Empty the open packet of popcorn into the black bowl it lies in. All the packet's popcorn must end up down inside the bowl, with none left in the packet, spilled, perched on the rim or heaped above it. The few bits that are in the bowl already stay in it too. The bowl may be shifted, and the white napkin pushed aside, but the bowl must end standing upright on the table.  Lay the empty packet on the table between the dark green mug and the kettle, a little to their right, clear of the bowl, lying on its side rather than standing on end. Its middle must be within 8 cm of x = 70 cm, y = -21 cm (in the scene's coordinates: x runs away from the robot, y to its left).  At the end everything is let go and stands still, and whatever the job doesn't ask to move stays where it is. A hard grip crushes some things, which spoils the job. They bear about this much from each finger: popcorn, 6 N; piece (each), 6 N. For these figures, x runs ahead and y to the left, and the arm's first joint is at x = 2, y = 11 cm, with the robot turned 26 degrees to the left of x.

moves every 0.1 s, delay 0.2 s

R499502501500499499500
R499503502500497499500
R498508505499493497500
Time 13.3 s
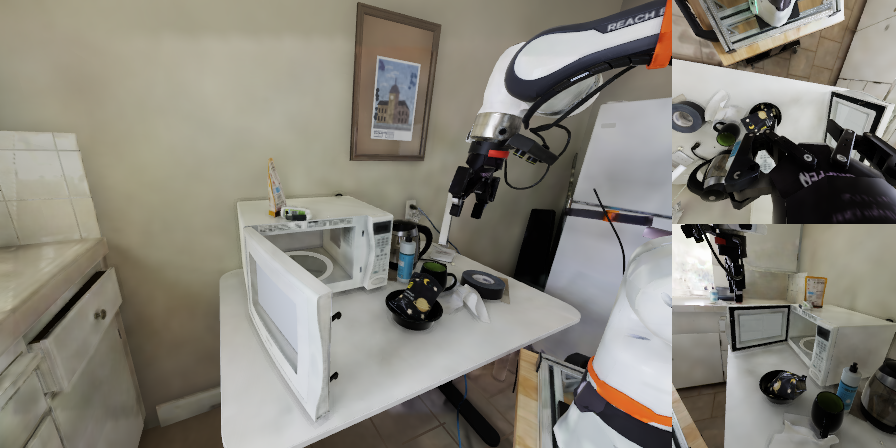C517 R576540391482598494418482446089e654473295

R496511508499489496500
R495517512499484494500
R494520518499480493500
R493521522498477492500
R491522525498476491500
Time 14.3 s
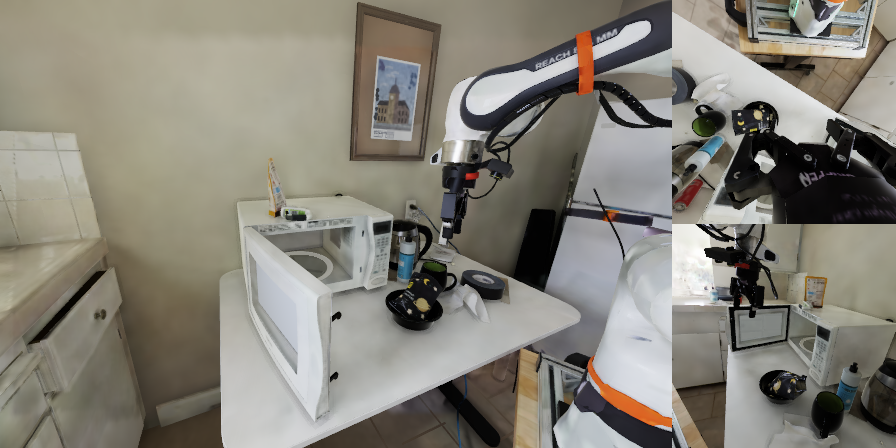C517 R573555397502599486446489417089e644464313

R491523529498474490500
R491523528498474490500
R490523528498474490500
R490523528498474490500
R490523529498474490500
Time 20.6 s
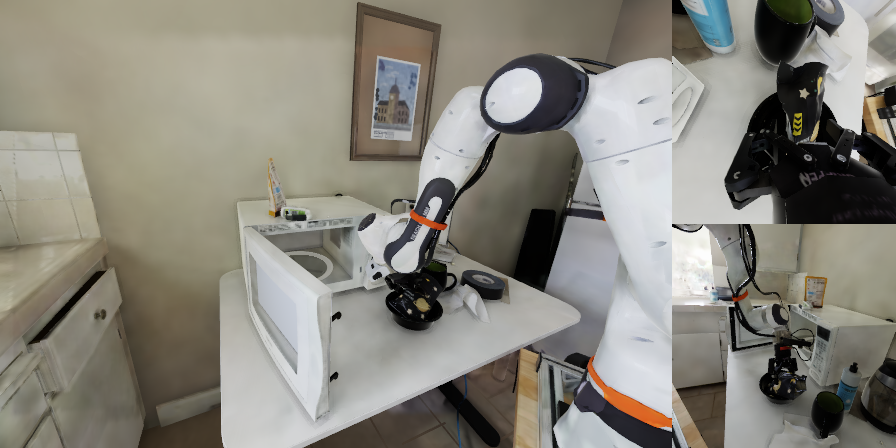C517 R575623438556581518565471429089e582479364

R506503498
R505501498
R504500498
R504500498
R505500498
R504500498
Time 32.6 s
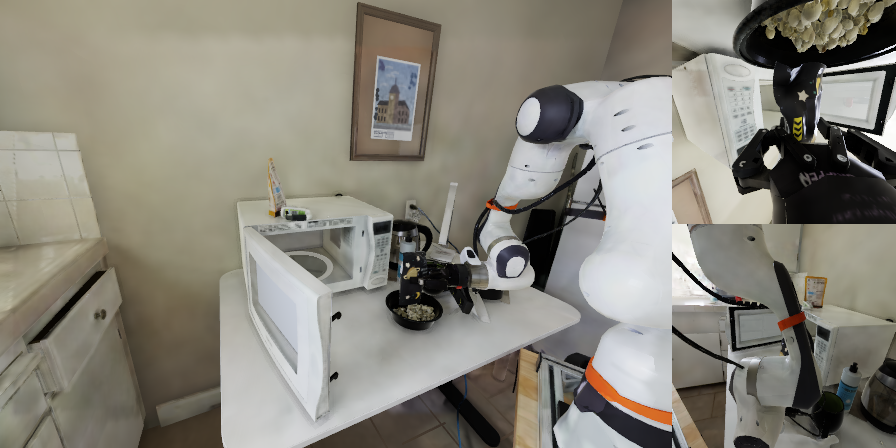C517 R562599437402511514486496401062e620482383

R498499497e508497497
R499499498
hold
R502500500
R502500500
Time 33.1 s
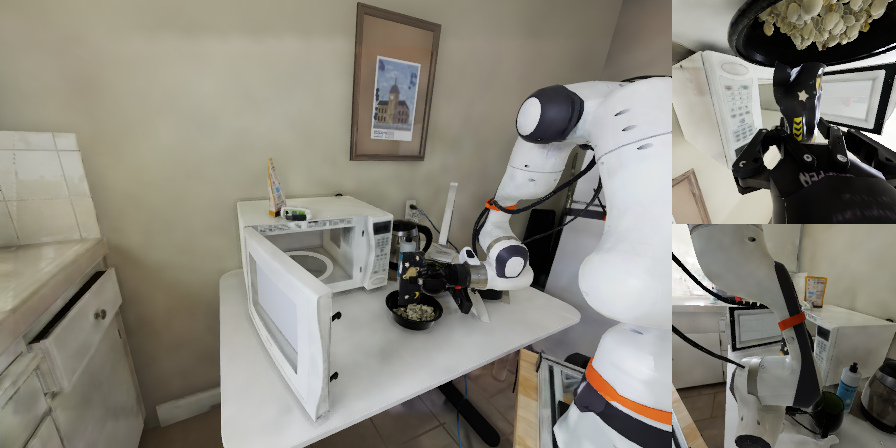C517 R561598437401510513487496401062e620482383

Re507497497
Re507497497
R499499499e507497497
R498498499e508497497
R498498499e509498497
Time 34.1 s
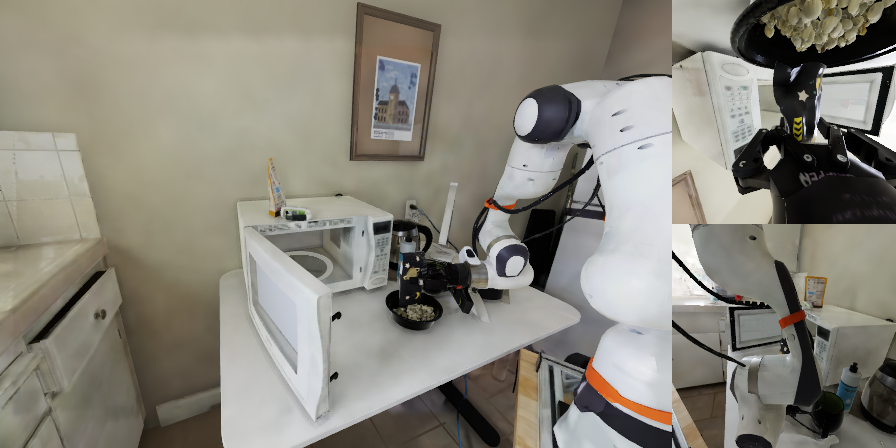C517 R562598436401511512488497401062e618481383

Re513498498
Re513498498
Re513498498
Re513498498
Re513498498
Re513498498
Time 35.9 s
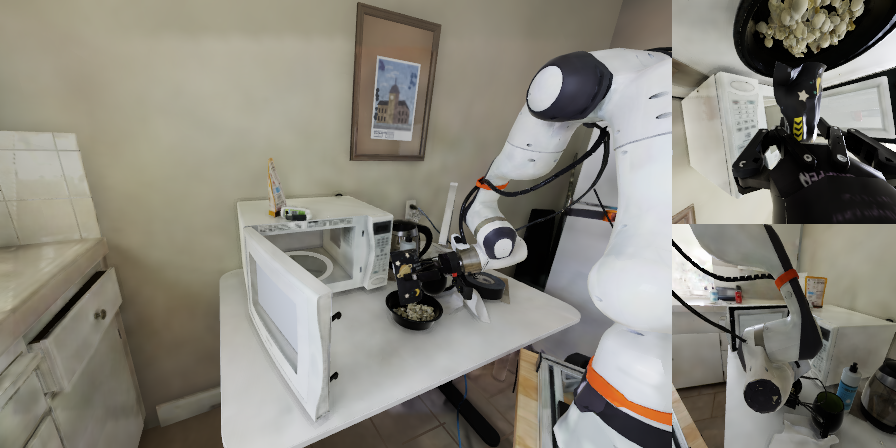C517 R558599440410541514478485404062e613471369

R496498503488503474490
R497499504488503474490
R497499507489503474490
R496499511489503475490
R496499513489504476490
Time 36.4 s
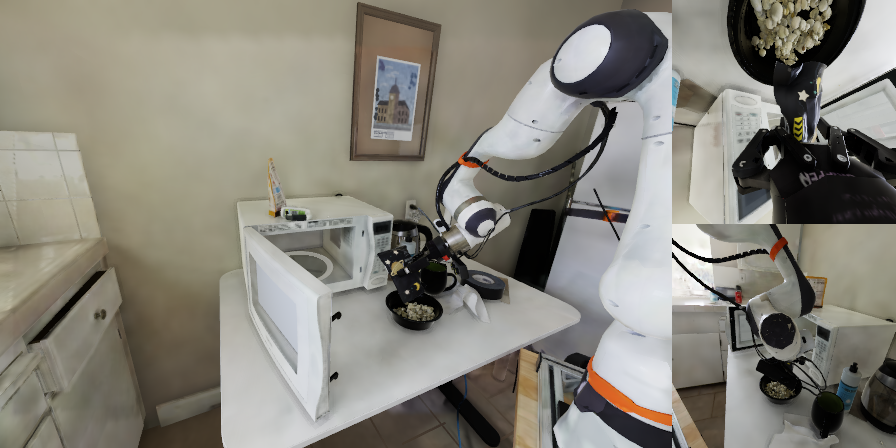C517 R555598440429570508466476409062e610466358

R497499514489505476490
R500499514489507478490
R503499514490509479490
R507498513489511482490
R511498513489513484490
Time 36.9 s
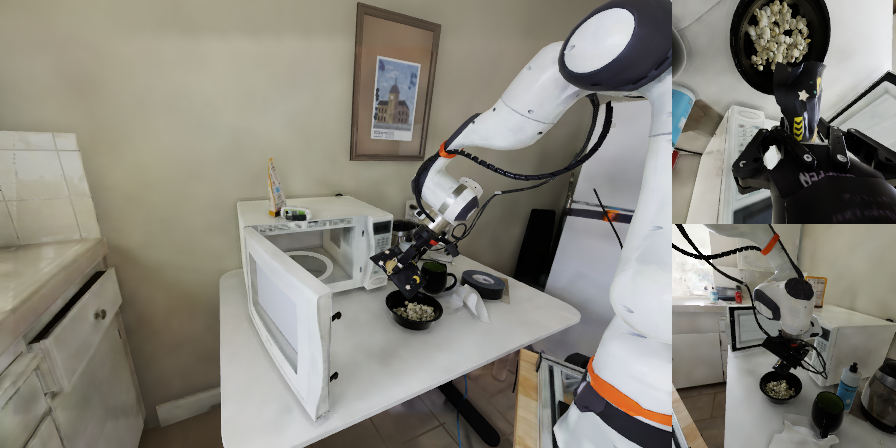C517 R553597441451587499453472417062e608465355

R516496511489516486490
R519496509488518488490
R521495506487519490490
R522493504486519491490
R522491503486520491490
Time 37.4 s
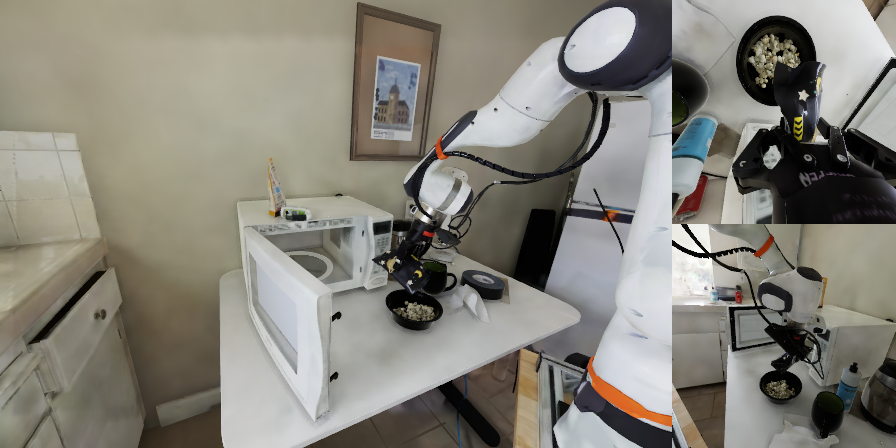C517 R558597442463593495433469433062e608465355

R522491503486520491490
R522491503486520491490
R522491502486520490490
R522491503486520490490
R522491503487520490490
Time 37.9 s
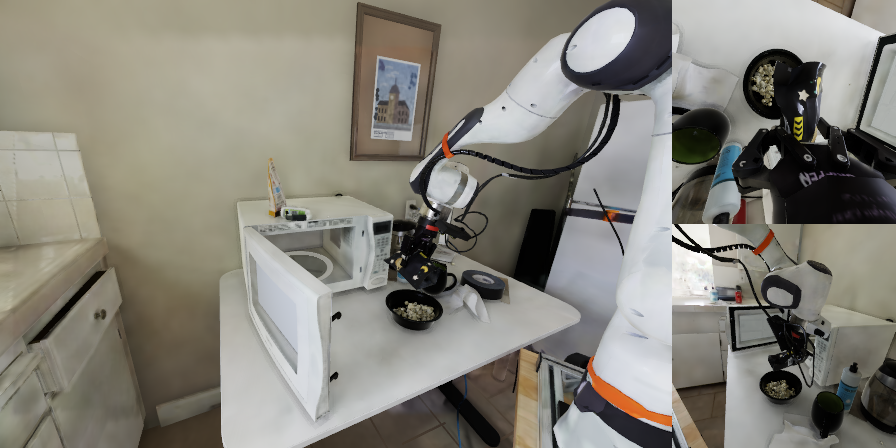C517 R566594441468594487415466460062e609465354

R523491503487520490490
R524491503486519490490
R524491503486519490490
R525492504486520490490
R526493504486520489490
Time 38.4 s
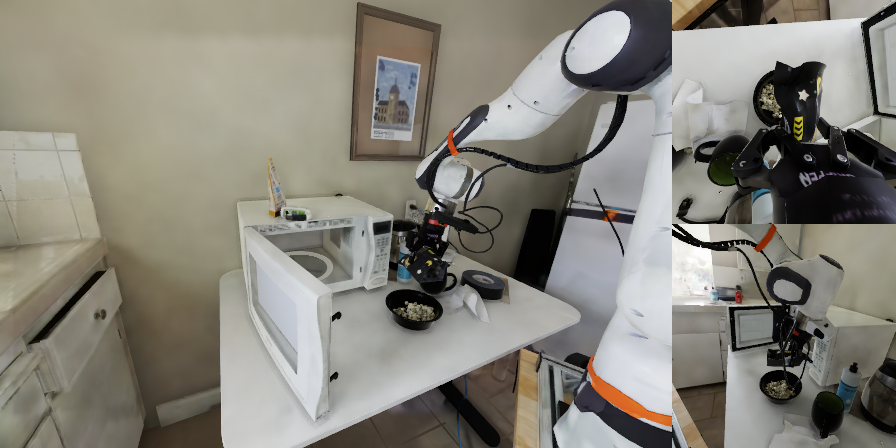C517 R574591439472593477405470494062e611464355

R527494504486520489490
R521497506489513491490
R520498507490512491490
R520499508490512492490
R520499508491511491490
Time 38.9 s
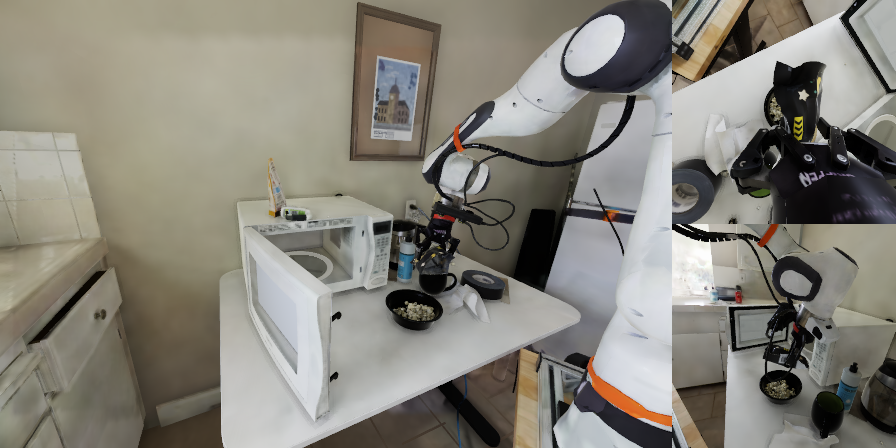C517 R579588438473591470405478520062e611465355

R517500508493508493490
R517500508494506493490
R516500507493507493490
R517500507493507493490
R519500507492508493490
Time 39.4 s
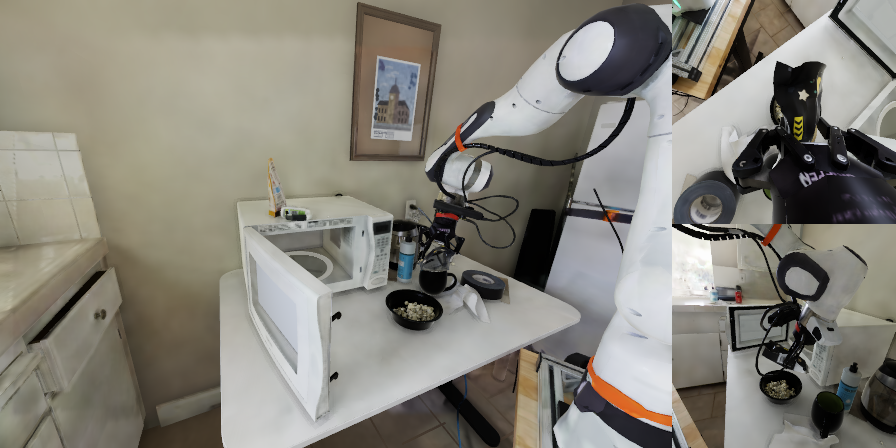C517 R582588437472590466407484534062e612465357

R517500508493506493490
R515501508495503494490
R512501509497501495490
R510502508498499495490
R510502508498499496490
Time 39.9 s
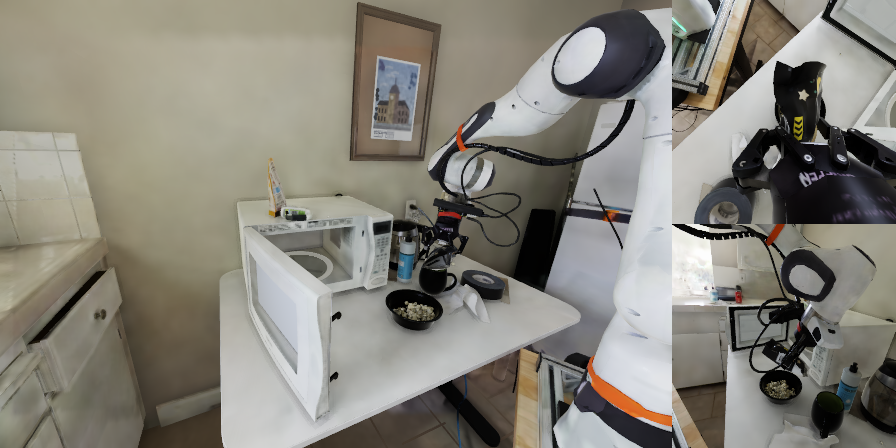C517 R585587437472589464410488542062e611466358

R510502507498499496490
R508502507499499497490
R505502505
R502501503
hold
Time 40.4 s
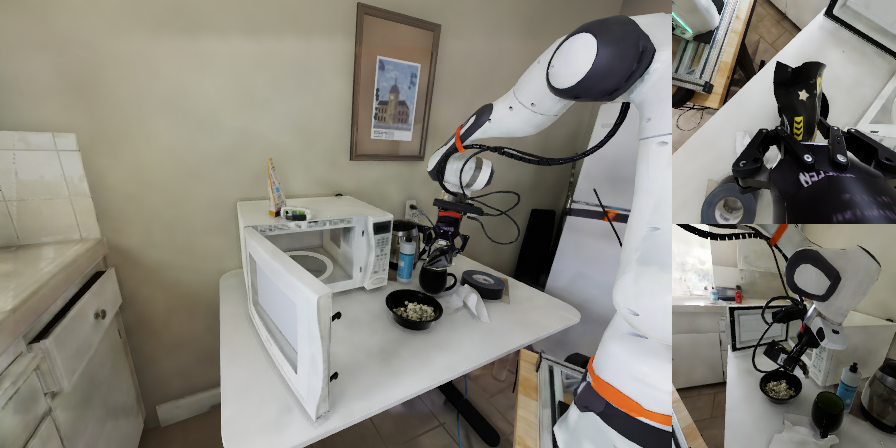C517 R587587439475589462409492541062e611466360

hold
R499499499
R499499499
R499499499
hold
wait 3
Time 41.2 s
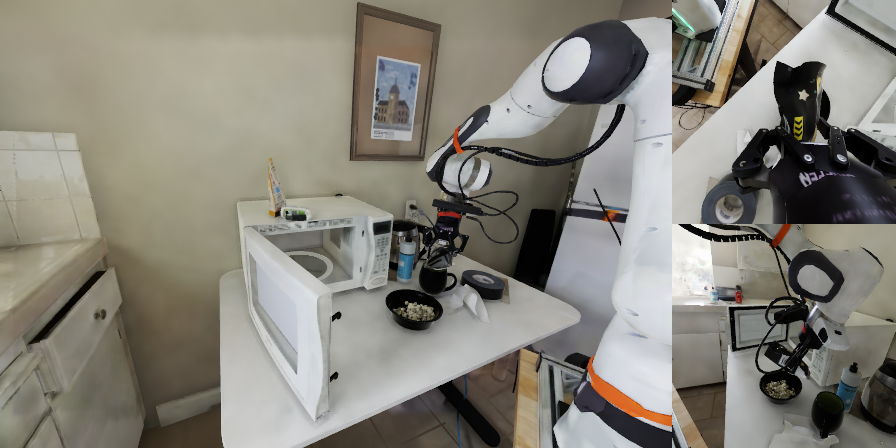C517 R587588439476589462409492541062e611467361

hold
R502499502
R504499506502501500490
R510501516505502500490
R516502525507503500490
R522504536510504500490
R525506542511504500490
R524507541511503501490
R523510543511503501490
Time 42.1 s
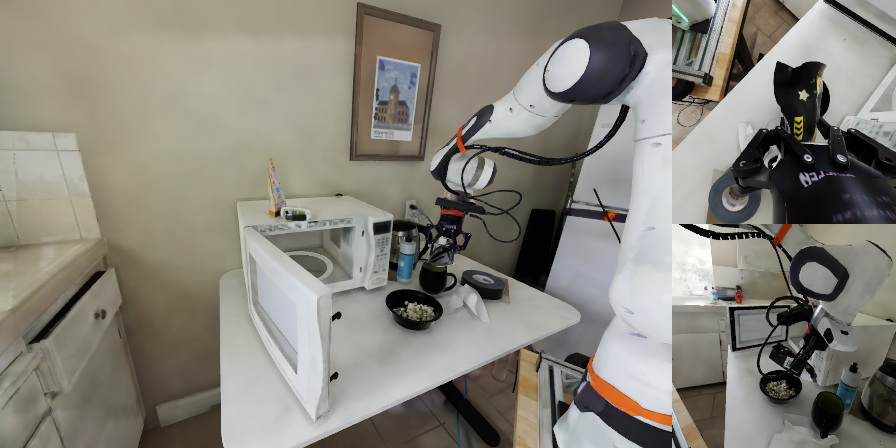C517 R593587447475592469411490545062e611467362

R523511545511503501490
R522512547511503501490
R523512549512504502490
R524512550512504502490
R525512549512503501490
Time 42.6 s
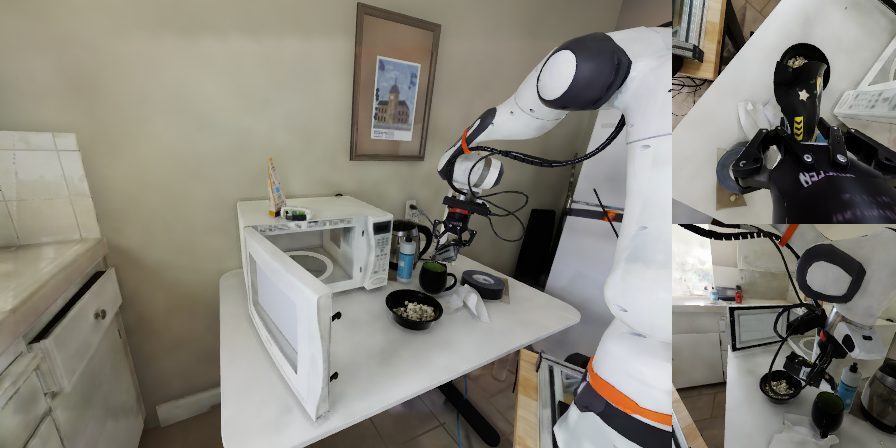C517 R603588462473595484414484548062e612469366

R526511550512503501490
R526511551513503501490
R525511550513503500490
R526512550513504500490
R526512551512504500490
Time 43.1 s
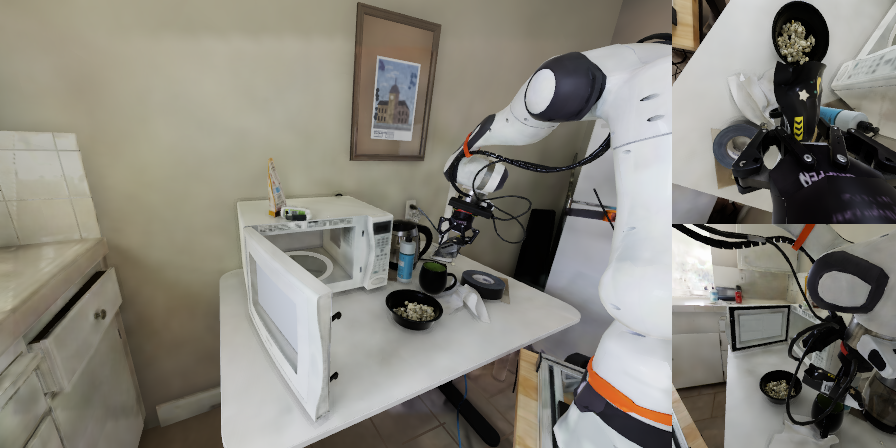C517 R612590477472596498417477551062e613473372

R525512548512503500490
R523516550511503500490
R521521551511503499490
R515520544509502499490
R509527543508501499490
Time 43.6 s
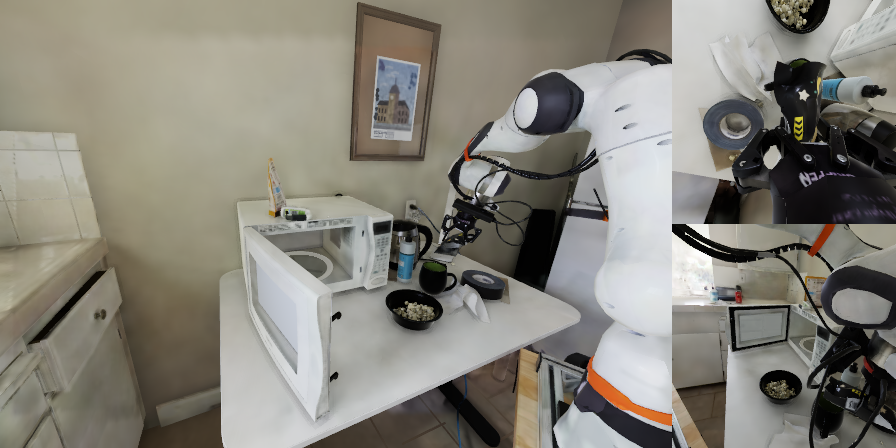C517 R620593491471595511421470553062e613479379

R504533543508500499490
R502528536506500499490
R498535533505499499490
R495539532504499499490
R495534528504499499490
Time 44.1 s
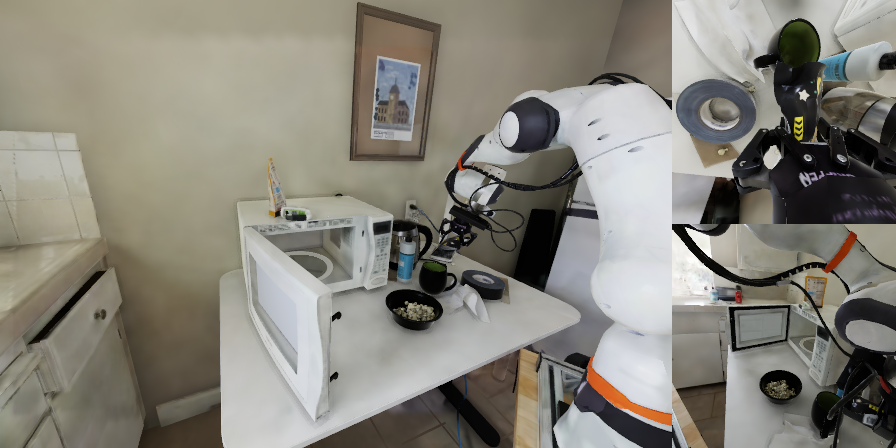C517 R621600500472595515422468553061e612486386

R495539527504499499490e500532525
R495543526504499499490e501535525
R497534522504499499490
R499535519503499499490
R499533517503499499490
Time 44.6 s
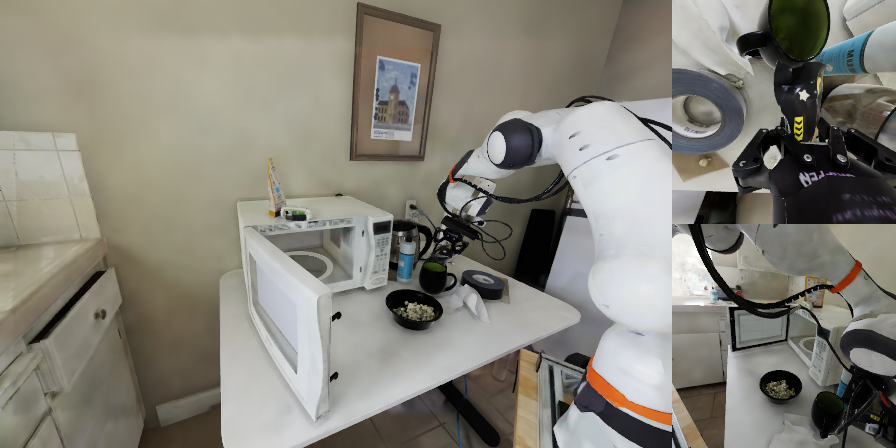C517 R617613506472595516422468553061e612494393

R499532516504499500490
R500526514504499500490
R501524513504499499490
R502521512504499499490
R502519511504499499490
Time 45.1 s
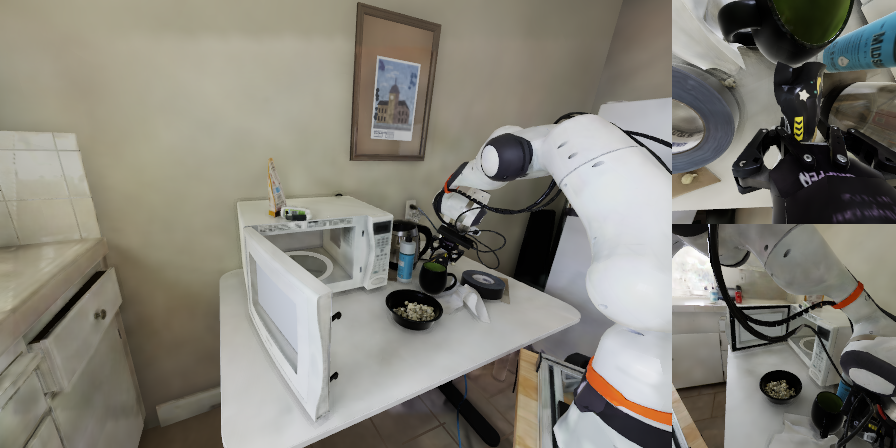C517 R616622508472595516422468553061e612501397

R501518510504499499490
R502517509503498499490
R502517509503498499490
R502516509504498499490
R502516509504499499490
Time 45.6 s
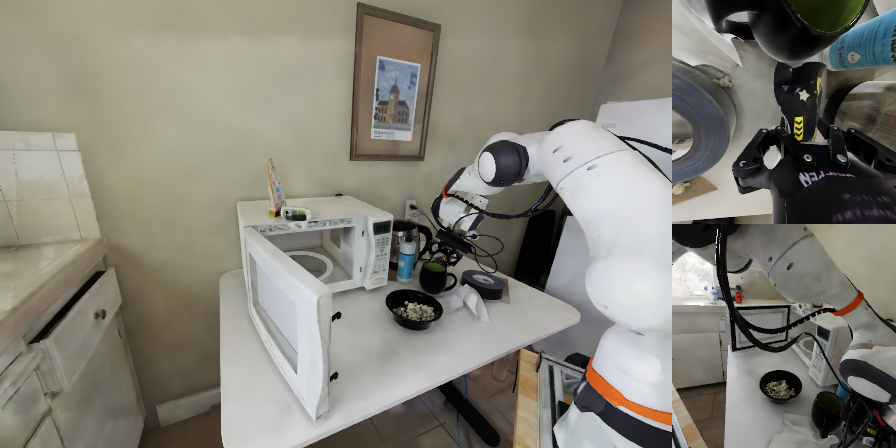C517 R616626509472595516422468553061e612504398

R502513508504499499490
R502510508503499499490
R502508508503499499490
R503507508503499499490
R503507507503499499490
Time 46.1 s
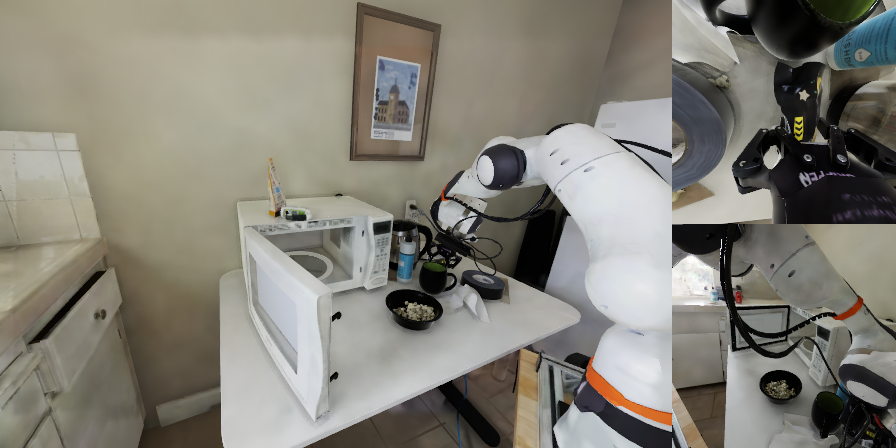C517 R615628509472595516422468553061e612506399

R503507506503499499490
R503507505503499499490
R502505504
R501502502
hold
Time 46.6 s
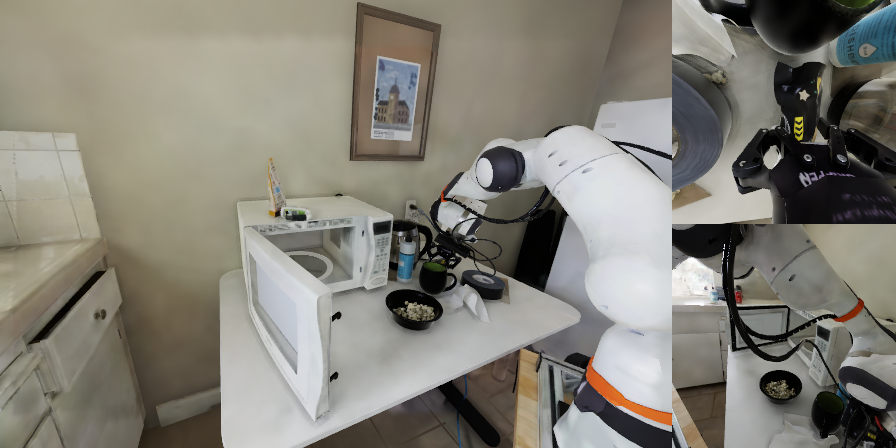C517 R616630511472594518421467552061e612507400

hold
hold
hold
hold
R500499499500500500528
R500499499500500500528
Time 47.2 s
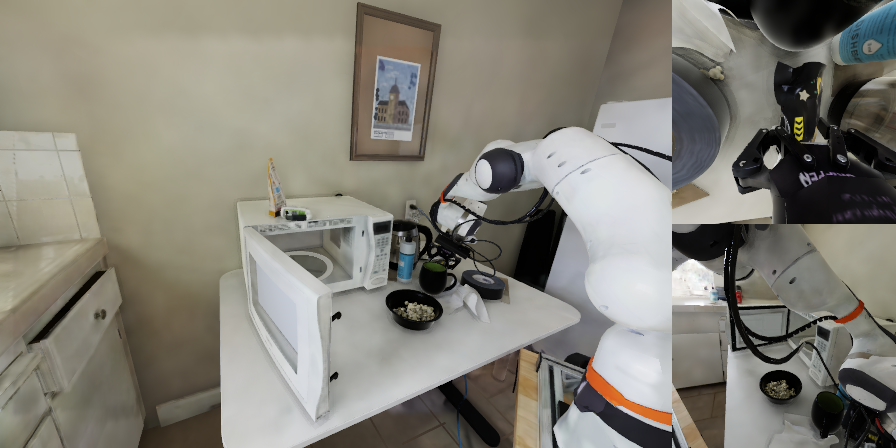C517 R616630511472594519421467551061e612507400

R500499499500500500528
R500499499500500500520
R500499499500500500511
hold
hold
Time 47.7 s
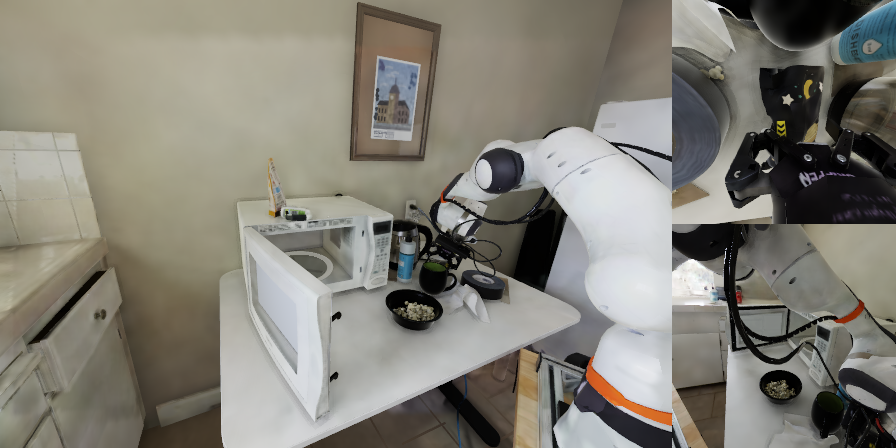C517 R616630511472594519421467551089e612507400

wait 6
R501495498
R501491498
R502478497
R502467495
R503454491
R504444486
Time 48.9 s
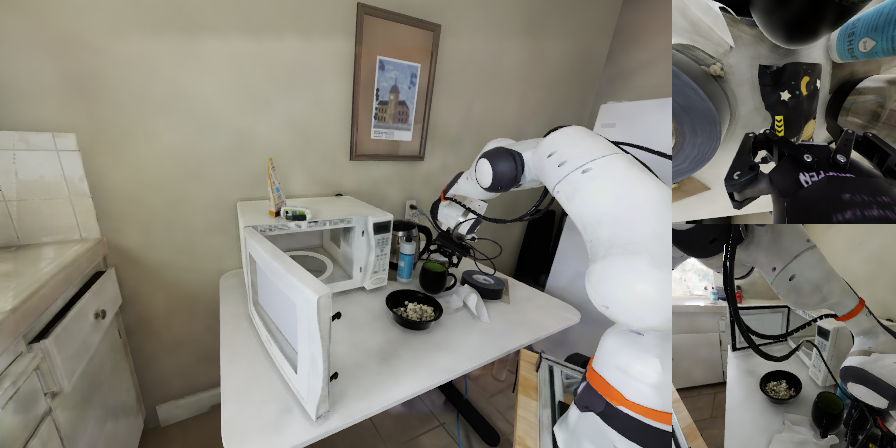C517 R617624513473594521421466551089e612503398

R507438479496500501500
R509436474496500501500
R512435467495500500500
R513435463495500500500
R509455467495501500500
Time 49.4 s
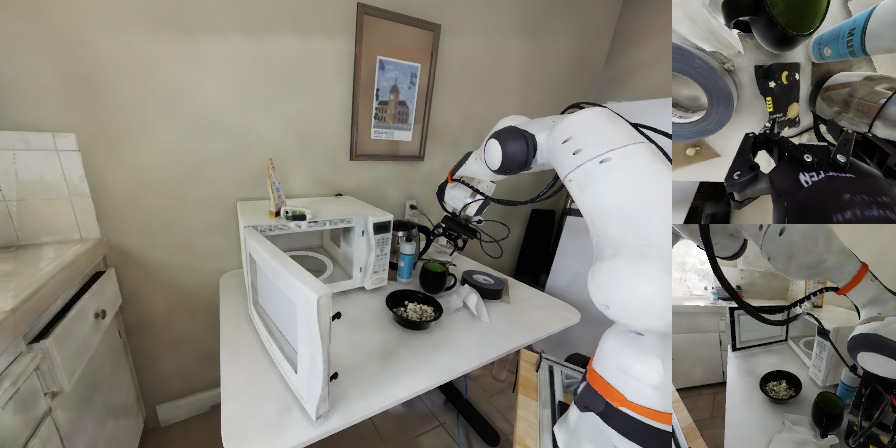C517 R621601511472593522421465549089e612492391

R504475474496501500500
R500493480495501500500
R499504485495500499500
R499506489495500498500
R500504491496500498500
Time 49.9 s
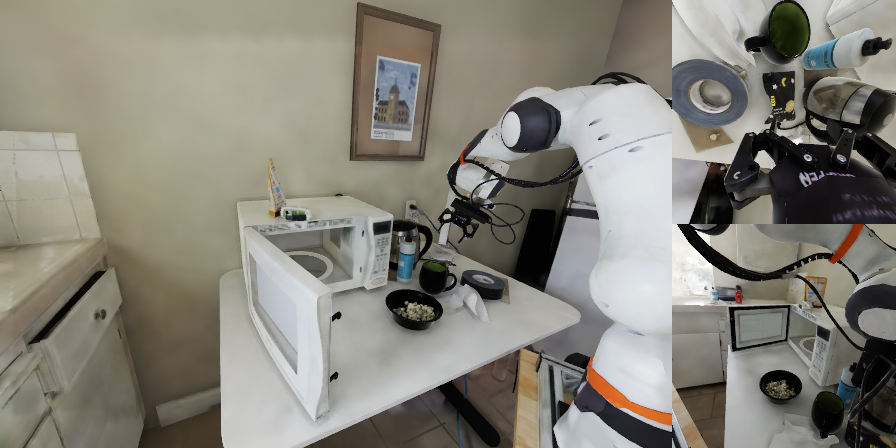C517 R622592505471593521421464550089e613484385

R500501494497501499500
R501499497
R501498498
R501498499
R501498500
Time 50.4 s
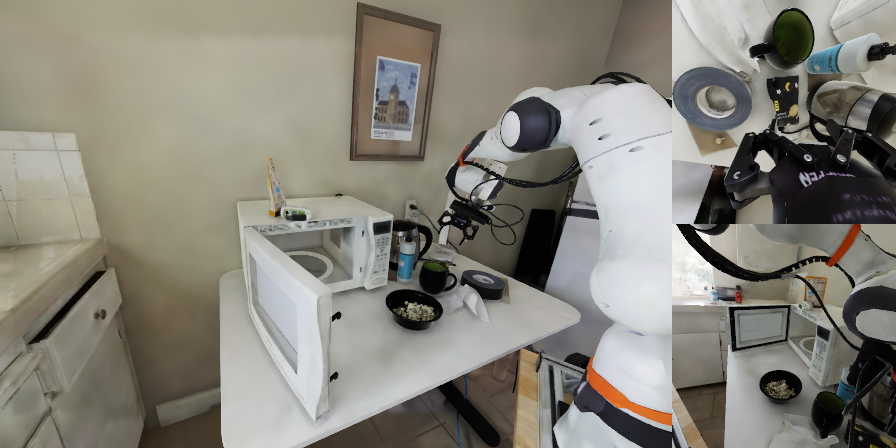C517 R622593503473594518421467552089e613484385

hold
hold
hold
hold
hold
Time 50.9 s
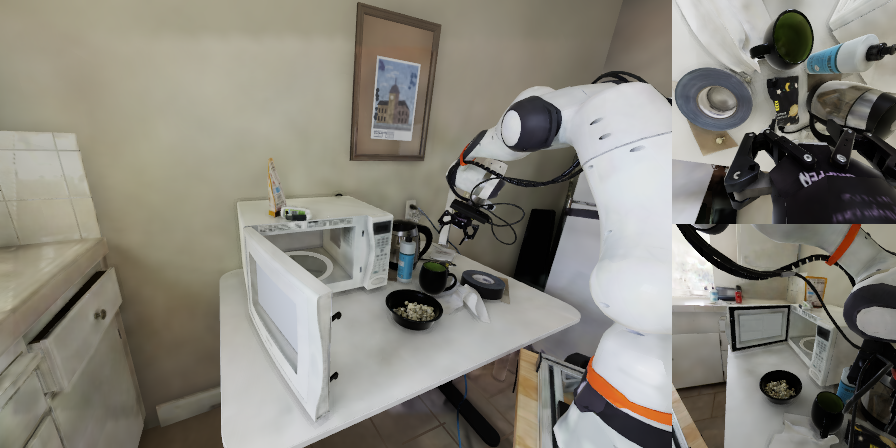C517 R622593503473594518421467552089e613484384

hold
hold
hold
hold
hold
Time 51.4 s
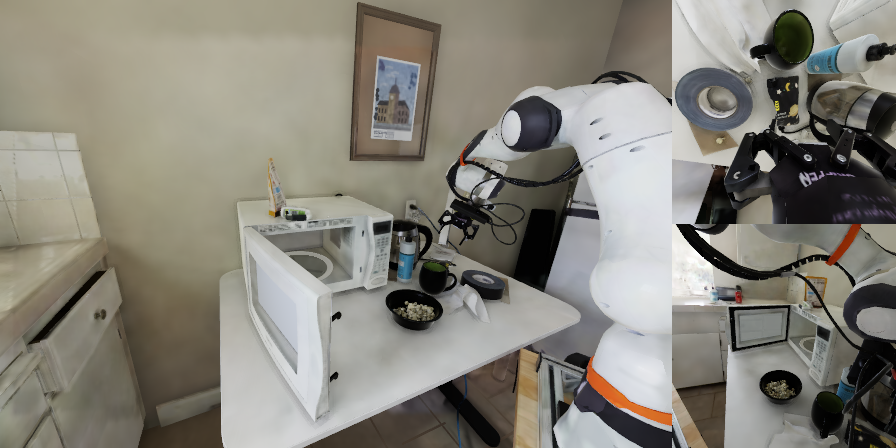C517 R622593503473594518421467552089e613484384

hold
hold
hold
hold
hold
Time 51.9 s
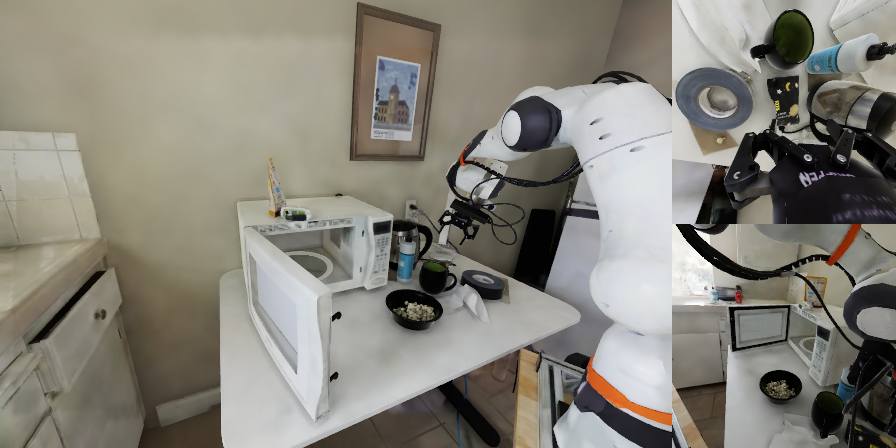C517 R623593503473594518421467552089e613484384

done
